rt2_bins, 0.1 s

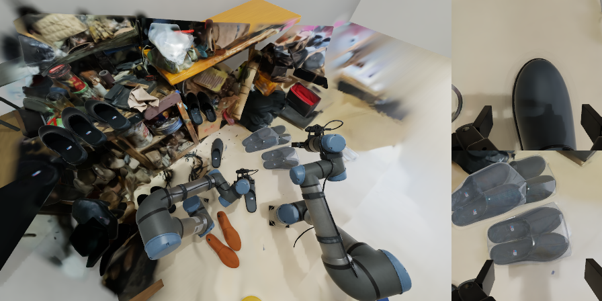R 371 -354 422, 47 2 -88, 3 -100 -1, 88. L 205 -36 140, 39 -6 -92, 14 -98 12, 87. Camera -111 0 1218, 46 11 -88, 11 -99 -6

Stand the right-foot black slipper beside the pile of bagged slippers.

0 128 128 128 128 128 128 0 118 116 128 123 129 129 1
